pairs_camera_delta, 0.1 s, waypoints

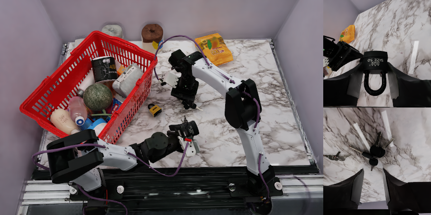R 128 -39 1033, -6 47 88, 29 -84 46, 44. L 106 90 885, 84 -38 39, 35 93 13, 53. Camera 938, 0 -49 -87

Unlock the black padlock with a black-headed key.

R: position x=+11 y=+7 z=+0 rotation rx=-2.1 ry=+2.8 rz=+0.0 grip=-1 | L: position x=-1 y=-3 z=+6 rotation rx=+0.7 ry=-1.6 rz=-0.7 grip=-41
